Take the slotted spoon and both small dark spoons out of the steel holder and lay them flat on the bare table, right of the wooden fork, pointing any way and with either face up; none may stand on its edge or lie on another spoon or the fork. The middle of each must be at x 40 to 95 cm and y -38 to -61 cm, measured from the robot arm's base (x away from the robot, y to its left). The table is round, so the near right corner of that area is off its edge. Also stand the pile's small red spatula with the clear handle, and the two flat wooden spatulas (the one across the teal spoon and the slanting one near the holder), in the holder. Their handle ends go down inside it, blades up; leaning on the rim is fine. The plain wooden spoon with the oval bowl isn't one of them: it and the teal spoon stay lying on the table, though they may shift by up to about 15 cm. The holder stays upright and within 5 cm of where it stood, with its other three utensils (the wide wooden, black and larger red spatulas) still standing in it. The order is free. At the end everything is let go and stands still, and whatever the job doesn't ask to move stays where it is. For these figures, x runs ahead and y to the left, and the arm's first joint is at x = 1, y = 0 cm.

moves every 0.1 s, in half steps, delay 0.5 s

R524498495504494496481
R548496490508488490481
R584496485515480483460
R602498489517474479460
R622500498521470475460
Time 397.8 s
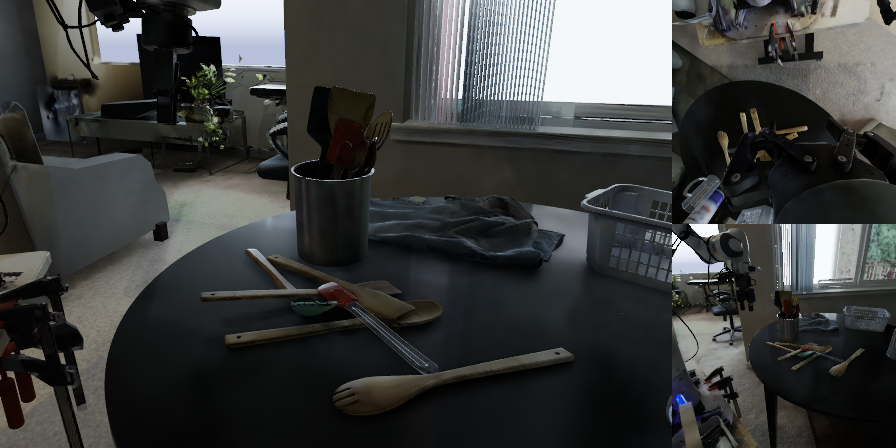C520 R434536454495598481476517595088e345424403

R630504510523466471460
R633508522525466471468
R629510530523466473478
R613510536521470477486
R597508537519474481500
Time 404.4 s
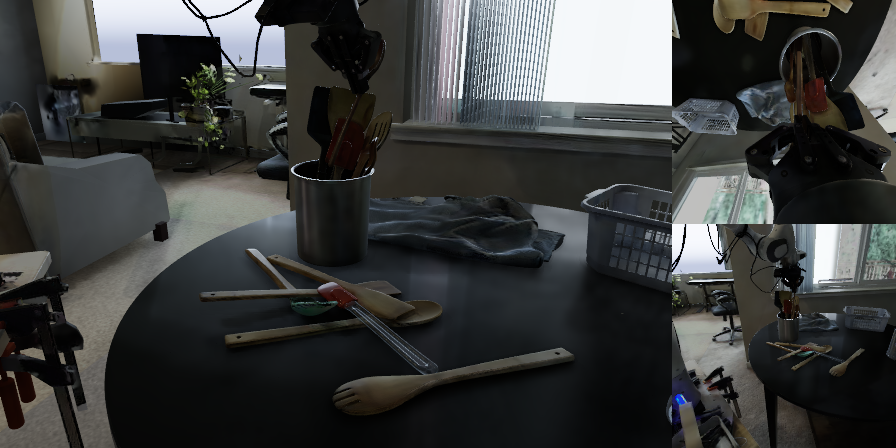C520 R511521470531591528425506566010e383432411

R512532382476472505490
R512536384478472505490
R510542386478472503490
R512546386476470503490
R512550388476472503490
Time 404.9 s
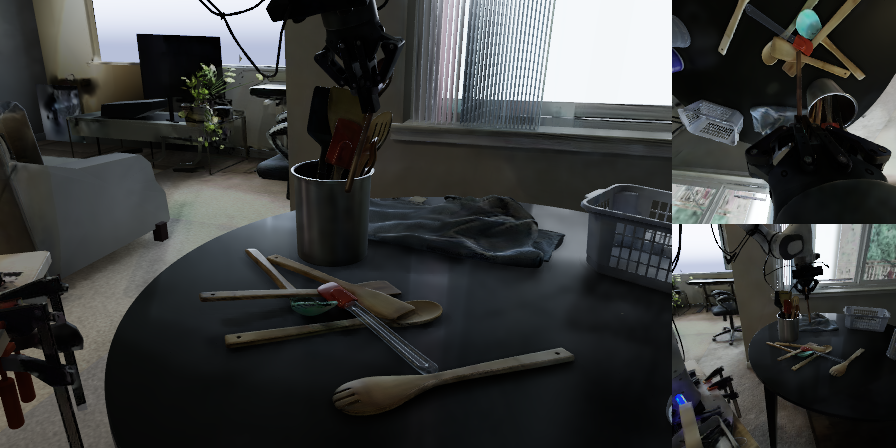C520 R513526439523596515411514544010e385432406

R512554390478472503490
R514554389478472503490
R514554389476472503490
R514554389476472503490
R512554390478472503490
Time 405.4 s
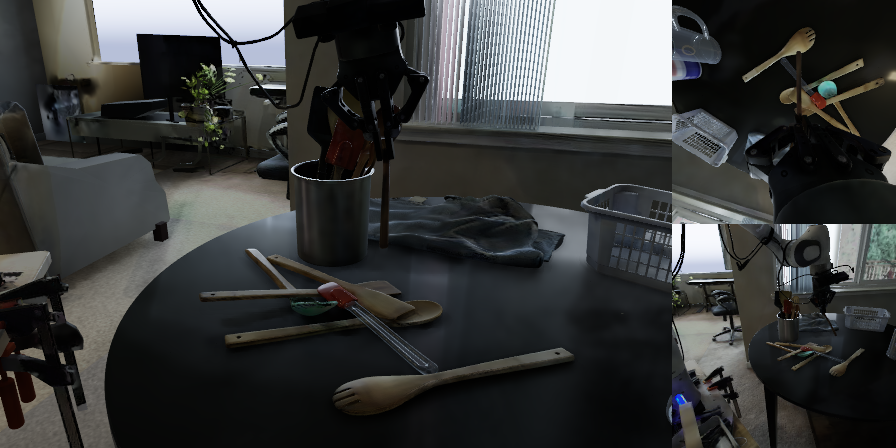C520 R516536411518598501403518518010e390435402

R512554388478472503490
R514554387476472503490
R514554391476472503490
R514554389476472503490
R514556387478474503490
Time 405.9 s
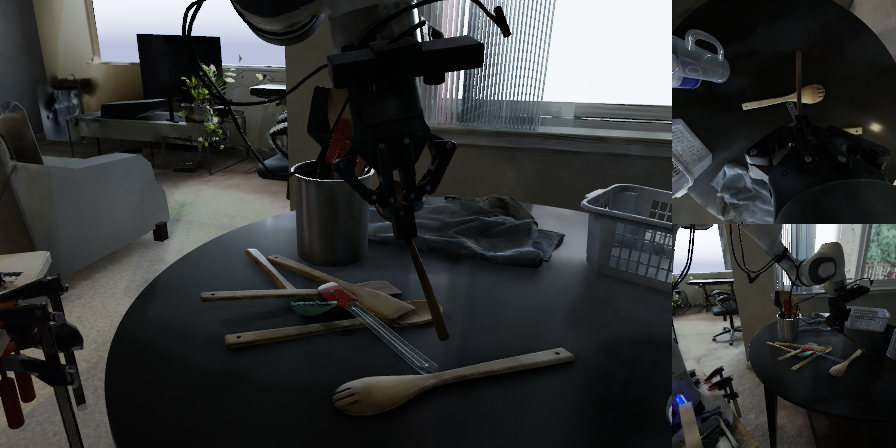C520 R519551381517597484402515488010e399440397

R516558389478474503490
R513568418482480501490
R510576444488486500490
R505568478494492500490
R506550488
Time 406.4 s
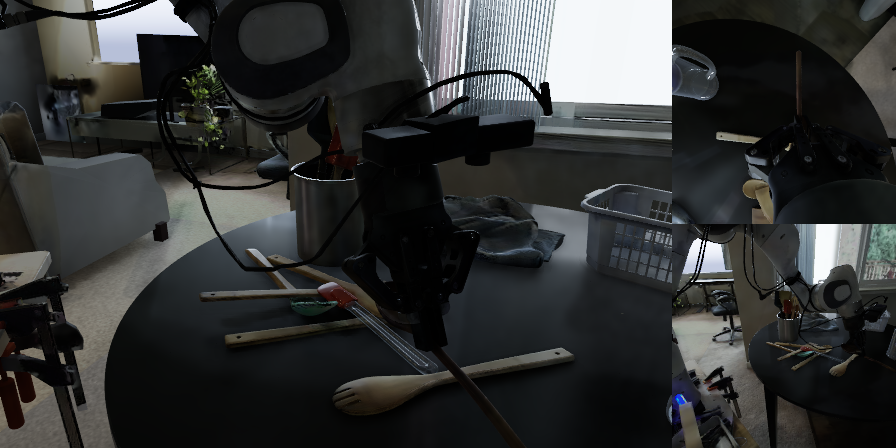C520 R522567348521592468410505458010e409450390

R502530496
R502526498
R502514496
R502502496
R500494498498500500514
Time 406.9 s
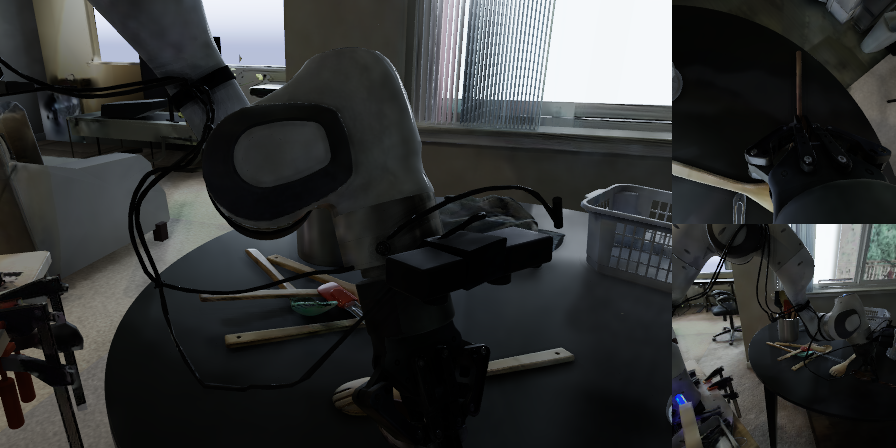C520 R524586332525589461416499445010e418462385

R498496500498500500512
R498498498498500500512
R498496498
hold
hold
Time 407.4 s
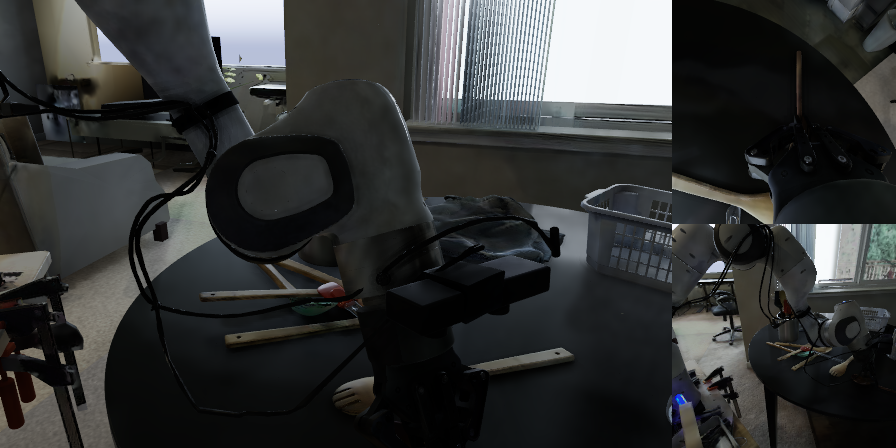C520 R525591332525589461416499445010e420466384

hold
hold
hold
hold
hold
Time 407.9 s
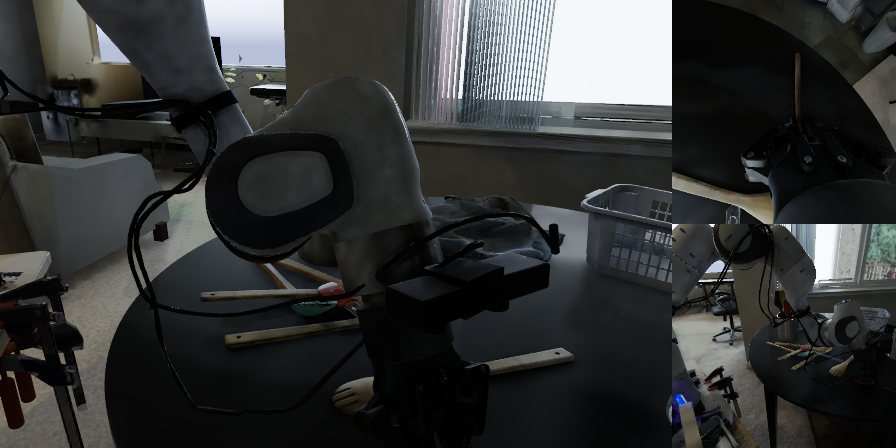C520 R524590332525588460416499445022e420465385

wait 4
R500480500
R500458502
R495432522506506500500
R491424544512512498500
R487430580518520495500
R483440601522528493500
R482448615526530493507
R482444611526530491507
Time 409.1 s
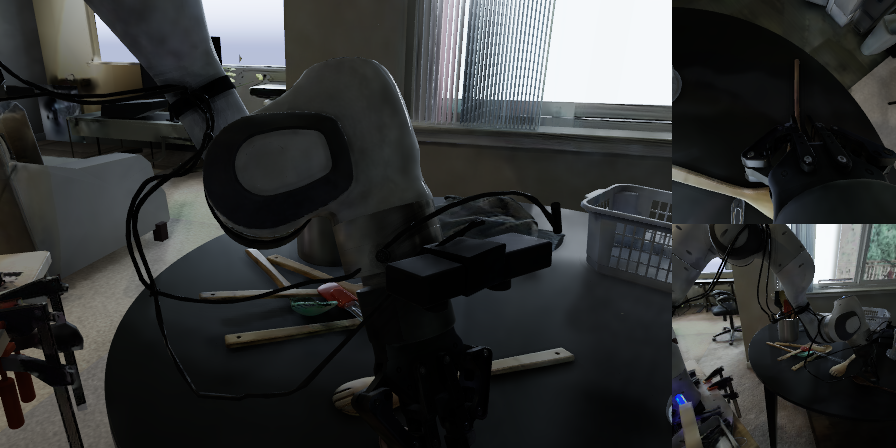C520 R525584332526588460416500446022e417462386

R482444605524530491508
R482448609524528491500
R484446613526528493505
R484444609526530493500
R484444609524530491505
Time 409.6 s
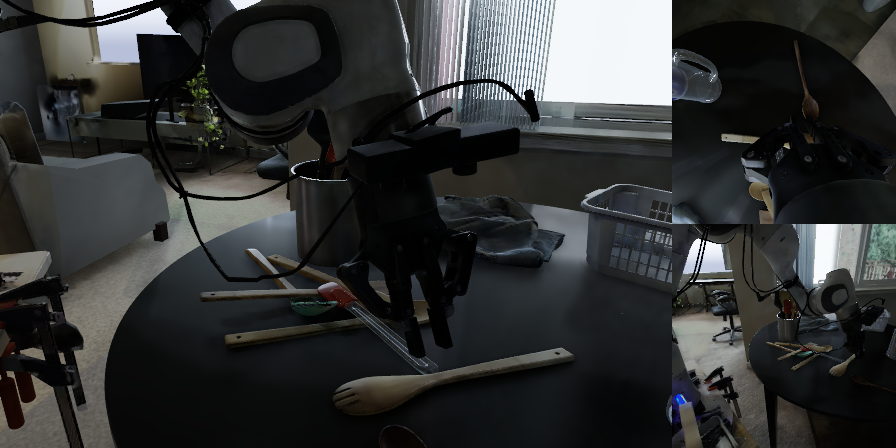C520 R522566356524593471406514468026e407448391

R484448613524528491500
R482452613524528491505
R484452611526530491500
R484458615526530491505
R484462617524530491500
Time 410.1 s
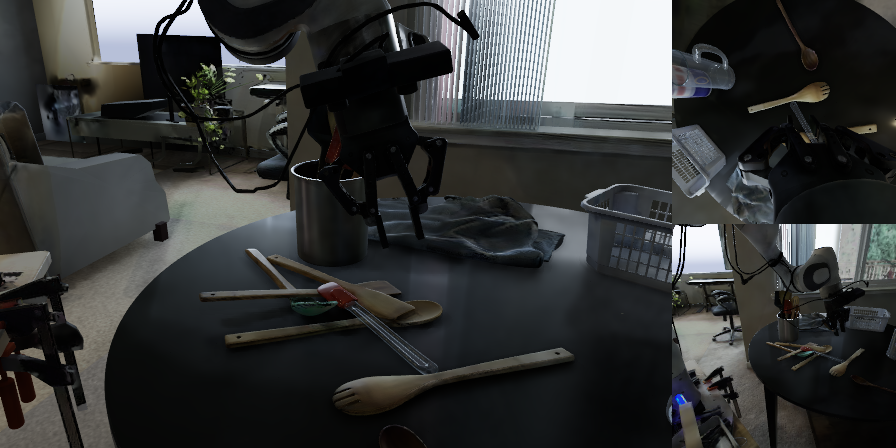C520 R518551385526595485404526500034e395438397

R486466615524532491505
R486468619526530489500
R484474619526530489500
R484480619524530489500
R486484619524530491500
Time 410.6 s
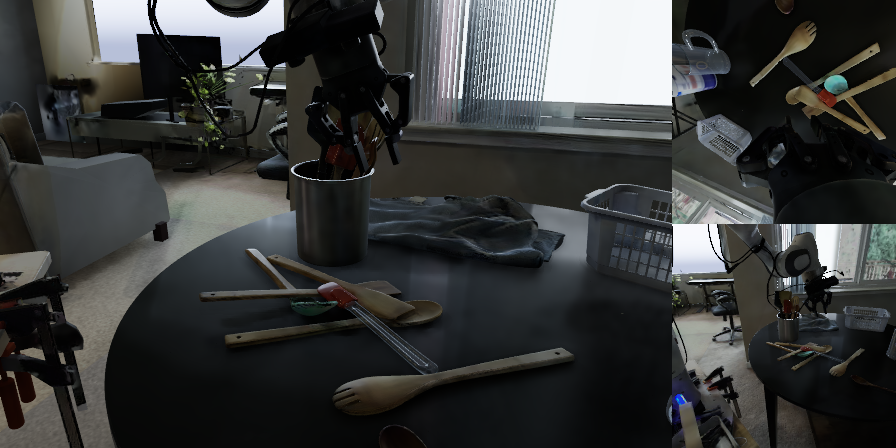C520 R514538415533595499411531533041e385432402

R486486617524530491500
R489492598520526491500
R491498588516522491500
R498502558512516494500
R501500542508510496500
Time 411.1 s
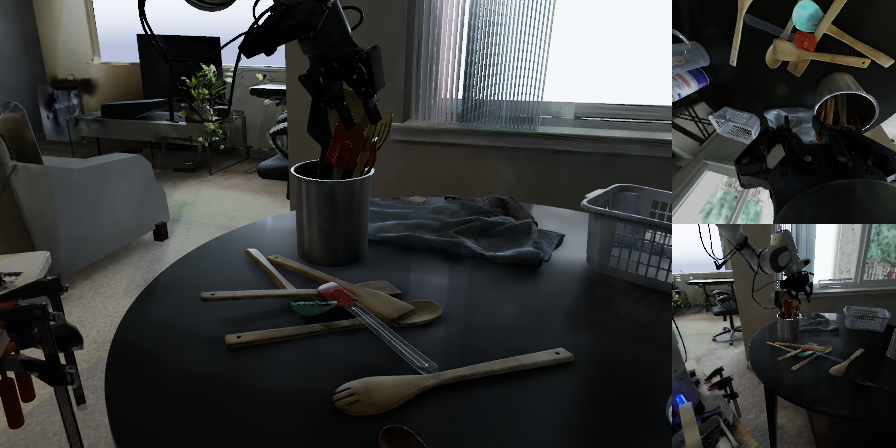C520 R510531447542590509428527564045e379430407

R505498518502506498500
R504500506
hold
hold
hold
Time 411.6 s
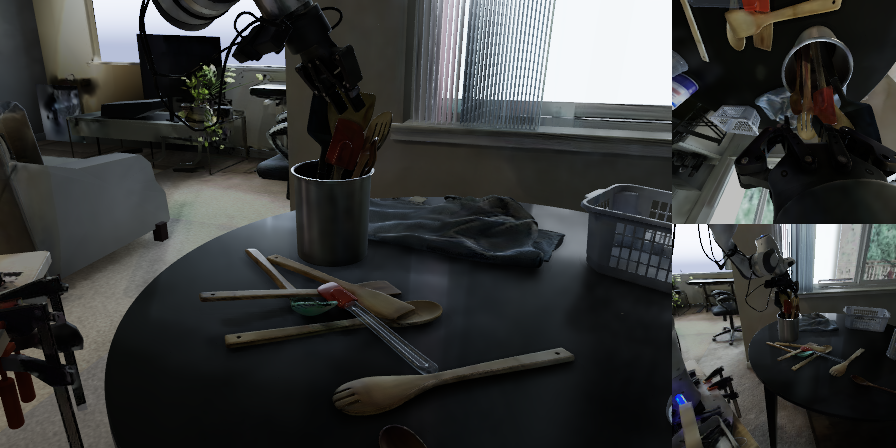C520 R507529470551585514445519581045e379431411

hold
R512520504
R522538505
R538560509
R544564509
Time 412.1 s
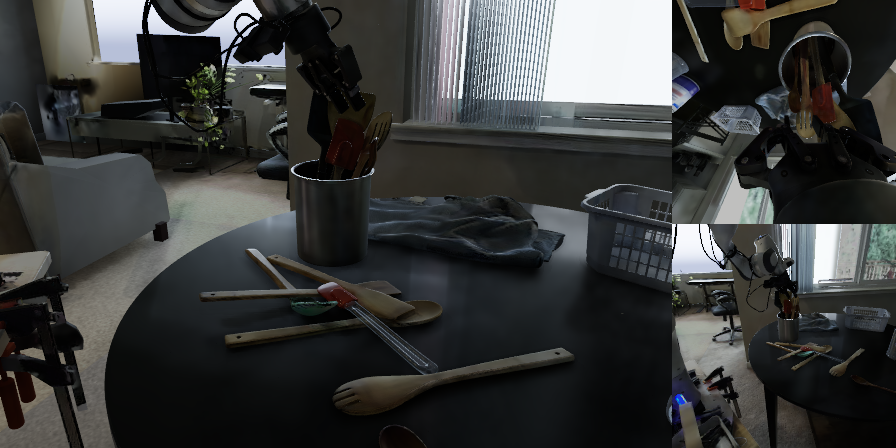C520 R507529471551585513446520582045e381432412

R536552509
R526538507
R518522505
R516520503
R510512502
R504504502
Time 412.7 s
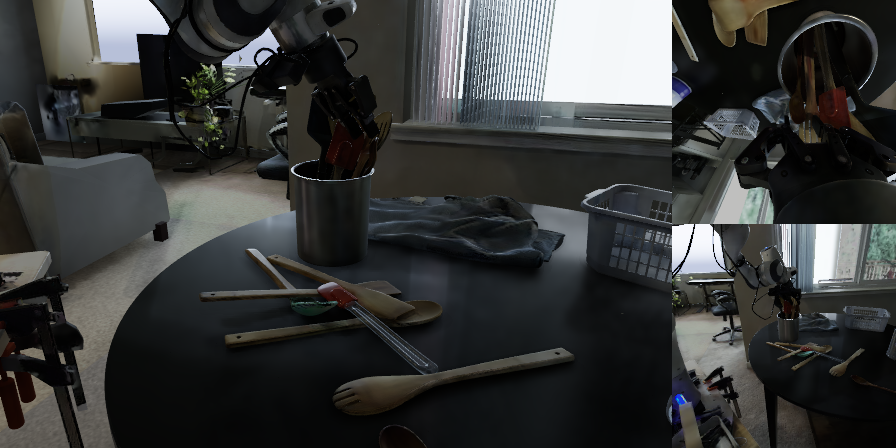C520 R514542473551585513446519582045e390437416

R500498500500500500460
R500498500500500500460
R500498500500500500460
R500500500500500500465
R500500500500500500465
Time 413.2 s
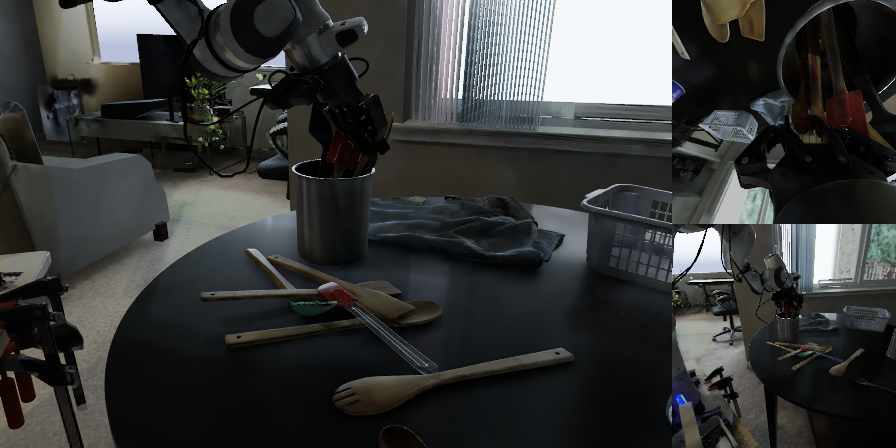C520 R518547474551585513446520582045e395441418

R500500500500500500465
R502480500
R502462502
R504428506502498502490
R504414510502496504490
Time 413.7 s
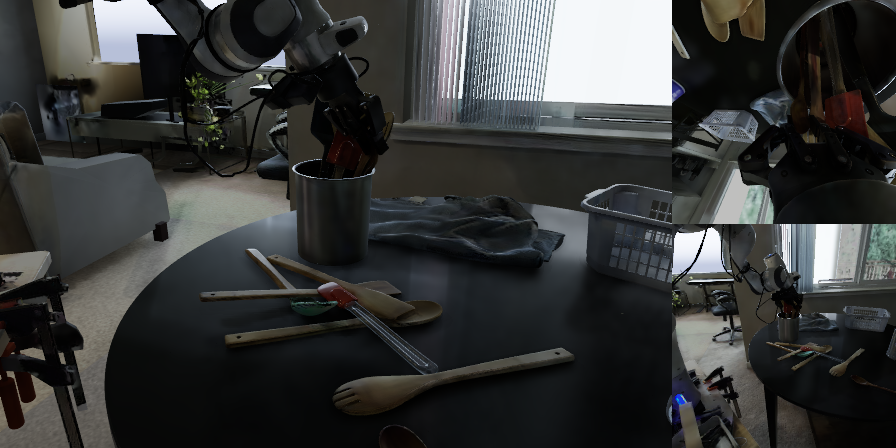C520 R518547474551585514446520582035e395441418

R508396514504488506490
R511388518506484508490
R513392520506484510490
R513402518504484510490
R509428518504488508490
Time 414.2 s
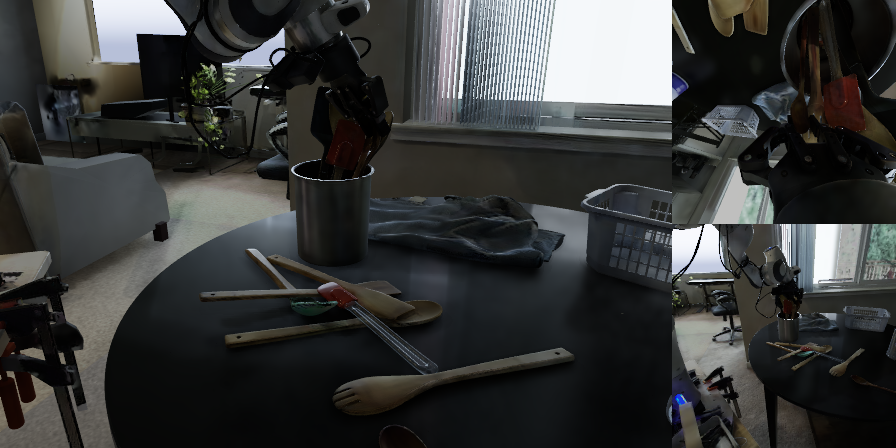C520 R519540474551585514446519582035e393439417

R508446512506490506490
R504476506502496502490
R502494504
R500504502
hold
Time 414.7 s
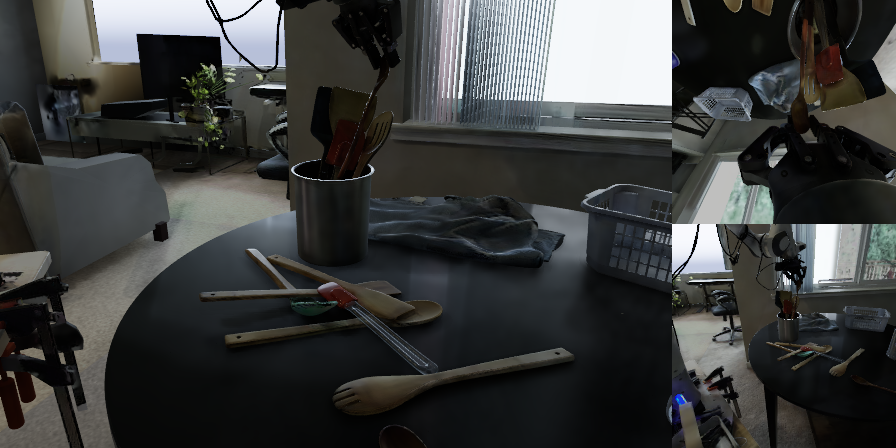C520 R522510479543587524435512575035e388435412

hold
hold
hold
R507502478496494500490
R513504456492488502490
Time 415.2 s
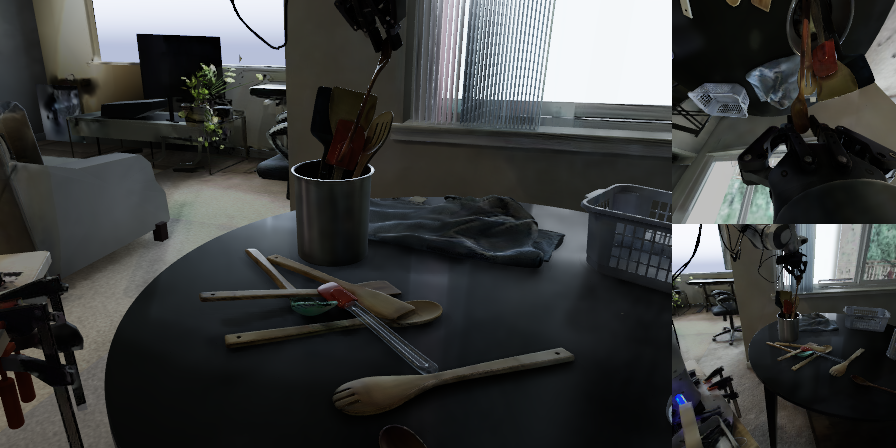C520 R522505480541587526432510573035e389435411

R519508423486482504490
R521508411482476505490
R526518395476472507490
R530526385474468507490
R532536383474466507490
R530542387474468507490
R526550391472468507490
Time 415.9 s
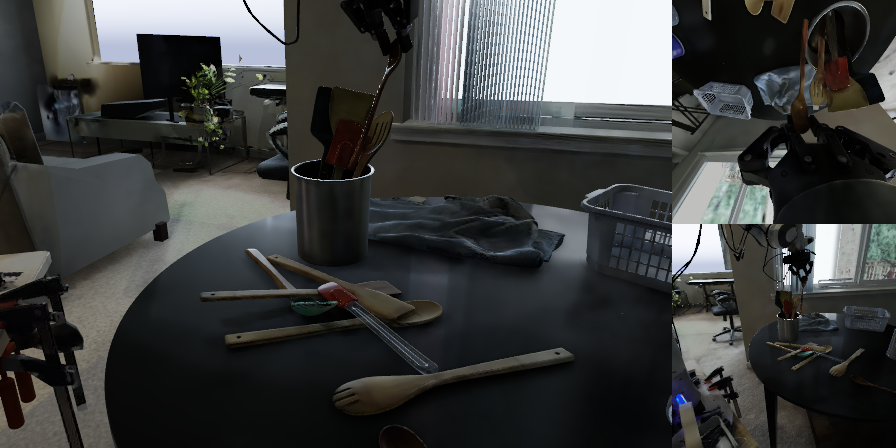C520 R526506468538590523425515564035e391436409

R528554395472468507490
R529564397474468505490
R529568399474468505490
R525576403474468505490
R527578407474470505490
